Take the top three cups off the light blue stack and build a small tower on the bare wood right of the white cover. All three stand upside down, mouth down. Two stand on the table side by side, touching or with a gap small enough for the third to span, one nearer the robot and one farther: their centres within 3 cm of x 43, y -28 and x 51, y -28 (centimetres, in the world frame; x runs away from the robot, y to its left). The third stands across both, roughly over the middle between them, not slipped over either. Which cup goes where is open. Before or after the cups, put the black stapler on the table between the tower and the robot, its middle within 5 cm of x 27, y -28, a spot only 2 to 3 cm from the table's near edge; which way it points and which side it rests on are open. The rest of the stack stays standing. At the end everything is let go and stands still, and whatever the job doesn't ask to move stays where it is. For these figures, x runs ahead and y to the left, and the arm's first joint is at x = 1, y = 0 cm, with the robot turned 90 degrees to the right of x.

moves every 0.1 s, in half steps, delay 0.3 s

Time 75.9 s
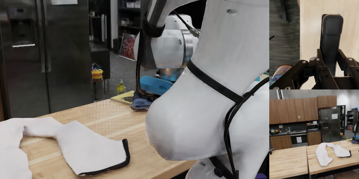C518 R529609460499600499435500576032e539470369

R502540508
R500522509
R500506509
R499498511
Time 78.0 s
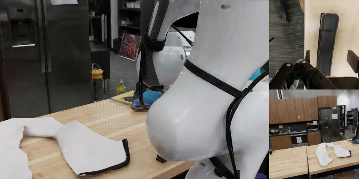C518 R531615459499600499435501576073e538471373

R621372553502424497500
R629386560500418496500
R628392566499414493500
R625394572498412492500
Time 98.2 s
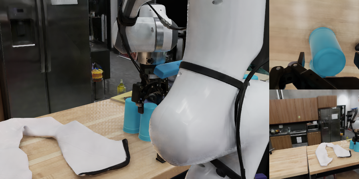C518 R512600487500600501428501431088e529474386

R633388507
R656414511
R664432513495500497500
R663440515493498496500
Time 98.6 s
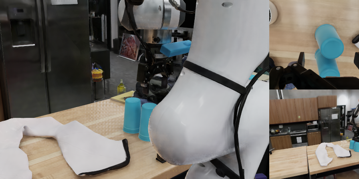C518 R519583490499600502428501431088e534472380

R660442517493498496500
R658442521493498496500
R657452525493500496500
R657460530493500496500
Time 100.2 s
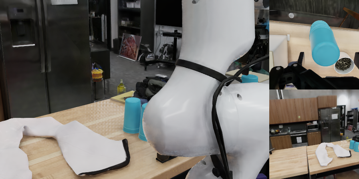C518 R599573501501600502428502431088e540479399

R500486500
R500492500
hold
hold
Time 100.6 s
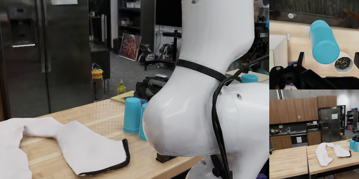C518 R599571501500600501428501430088e540479399

R497504501
hold
hold
hold
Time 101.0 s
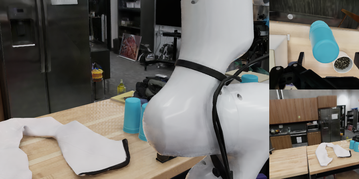C518 R599570501500600500428500430088e540479400

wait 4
R500512500
R499526502
R499546502
R502562501
R503564502
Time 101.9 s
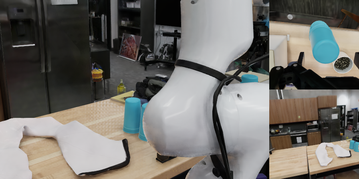C518 R599571501500600500428500431088e540479401

R505560503
R503542504
R503526504
R501516503504496500460
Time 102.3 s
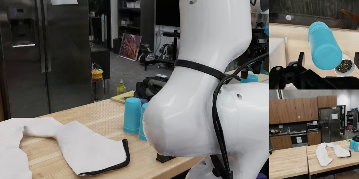C518 R599577501500600498427499432088e539481403

R501512503504496500460
R501512503504496500460
R501512503504494500460
R498488499504496500460
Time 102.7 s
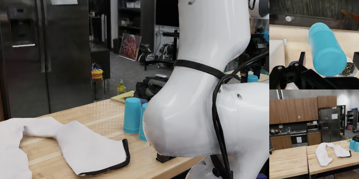C518 R599581501500600498426499432080e539482404

R495464497504496500460
R496428495504496500460
R496398495502496501460
R496376491
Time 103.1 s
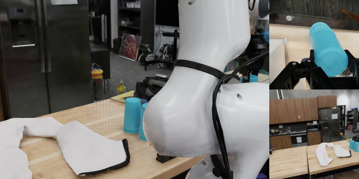C518 R599581502501600499427499432056e539481404

R497368489
R502368488
R505372487
R485380485497504498490
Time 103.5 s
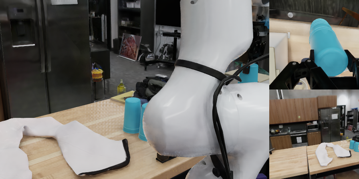C518 R598568503500600501429500430056e540479400

R465384485496504495490
R414426482496504495490
R368464482496502495490
R334500477495502497490
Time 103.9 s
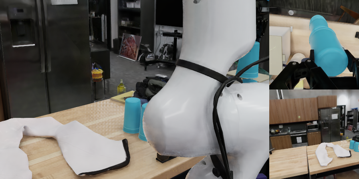C518 R596550503498600502429500430056e541477396

R319520471
R322530466
R327530466
R331530466
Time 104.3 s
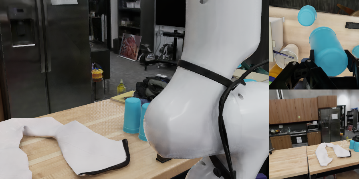C518 R578543503499600500429500430056e539475390

R333528467505502496490
R335528468505502496490
R336526471505502496490
R336530473505502496490
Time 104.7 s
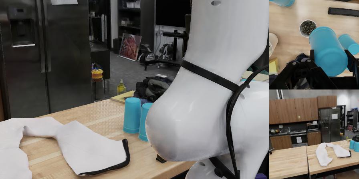C518 R549548500499600498429498430055e537473383

R340532475505502496490
R371558481505502496490
R401584484505502496490
R449592490504504497490
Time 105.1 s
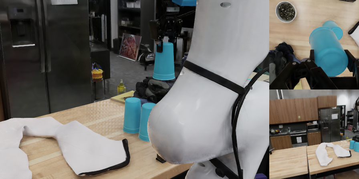C518 R521552497499600498429498430055e535472380

R481590497
R500576500
R503562499
R503538499
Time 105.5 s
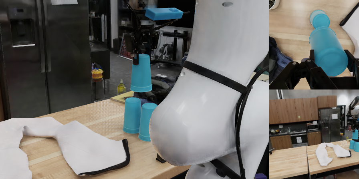C518 R505563495499600499429499430055e532472381

R503520499
R502508501
hold
hold
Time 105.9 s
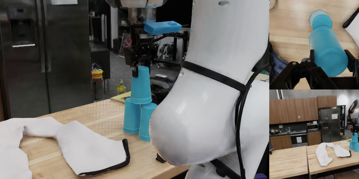C518 R505572495500600499429499430055e530473383

hold
hold
hold
R500498496
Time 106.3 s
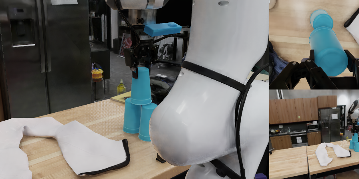C518 R505572495500600500428500431055e530473383

R499496497
R499496497
hold
hold
hold
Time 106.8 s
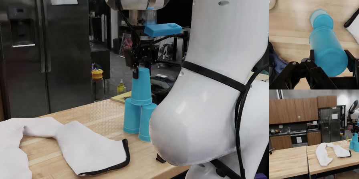C518 R505573495500600500428500431055e530473383

hold
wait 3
R502500501499500497533
R502498501499500497533
R502498501499500497533
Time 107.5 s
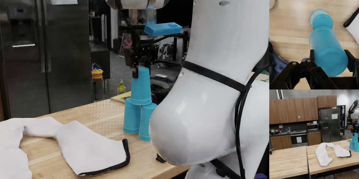C518 R505572495500600500428500431055e531472382

R502498501499500497525
R504478500499500497516
R504456500499498497506
R507416495
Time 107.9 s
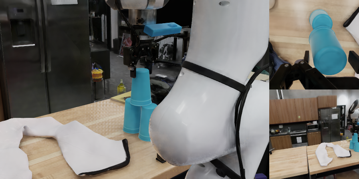C518 R505572495500600500428500431077e531472382

R511382488
R539382451
R566396418
R581424394
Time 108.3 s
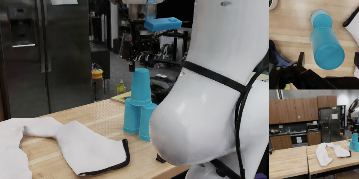C518 R505566495500600500428501431088e532472380

R586448381
R570470395
R551484412
R528496442
